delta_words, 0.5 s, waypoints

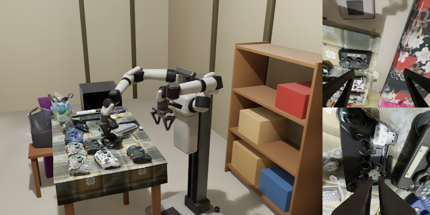R -322 763 1614, 1 100 0, -76 1 -65, 11. L 7 605 1396, 0 100 0, 55 0 -83, 89. Base. Camera 816, 0 34 94, 100 0 0

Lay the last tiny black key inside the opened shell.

R left 10 up 30 away 50 tipnear 1 ccw 17 close 1 L tipaway 0 B500500500
